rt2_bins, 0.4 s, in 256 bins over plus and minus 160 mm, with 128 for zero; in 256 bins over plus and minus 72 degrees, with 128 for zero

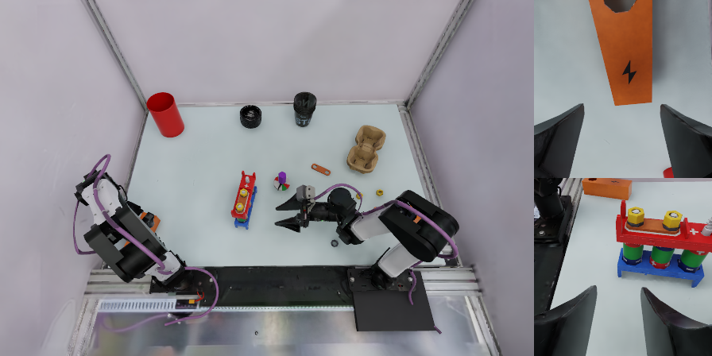R 175 6 128, 6 100 -5, 100 -6 0, 47. L 173 453 97, -12 6 -99, 41 91 0, 78. Camera -183 30 969, 51 1 -86, 0 -100 -2

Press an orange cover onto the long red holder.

0 128 128 128 128 128 128 121 113 133 119 126 130 136 25
